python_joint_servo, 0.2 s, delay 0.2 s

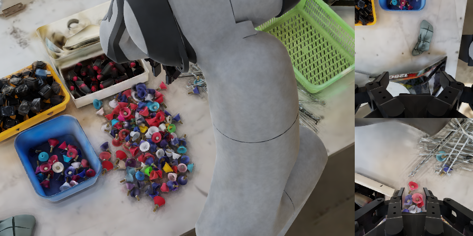R joints 20 14 -27 -144 14 155 4, 458 -307 59, 0 -1 -100, -93 -37 1, 31. L joints 0 -41 -1 -154 1 113 44, 332 232 307, 2 2 -100, -100 -1 -2, 85. Camera -228 57 1093, 46 -27 -85, -50 -87 0
right.servo_j([0.342, 0.239, -0.476, -2.510, 0.247, 2.708, 0.064])
right.gripper.move(0.031)
left.servo_j([0.005, -0.724, -0.018, -2.684, 0.011, 1.981, 0.774])
left.gripper.move(0.085)

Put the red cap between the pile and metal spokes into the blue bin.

right.servo_j([0.329, 0.259, -0.463, -2.504, 0.270, 2.721, 0.044])
